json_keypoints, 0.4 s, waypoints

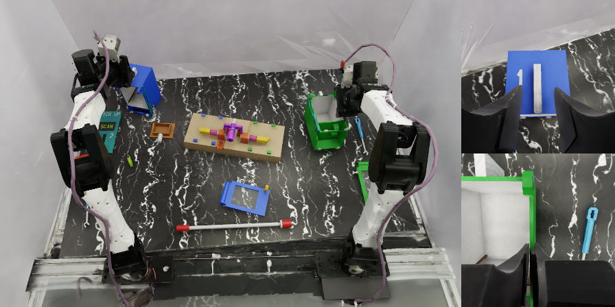R 478 -343 108, 58 5 -81, 7 -100 -1, 4. L 601 369 207, 90 -27 -34, -28 -96 0, 36. Camera -184 18 967, 51 1 -86, -2 -100 -3
{"right": {"points": [407.9, -348.2, 204.9, 477.2, -330.7, 107.7, 478.7, -354.6, 107.5]}, "left": {"points": [492.9, 401.4, 248.2, 593.1, 342.5, 207.3, 609.0, 396.5, 207.2]}}

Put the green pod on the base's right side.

{"right": {"points": [321.1, -329.1, 208.3, 395.3, -318.2, 114.1, 395.6, -338.2, 114.1]}, "left": {"points": [492.6, 401.0, 248.5, 592.9, 342.4, 207.4, 608.6, 396.1, 207.3]}}
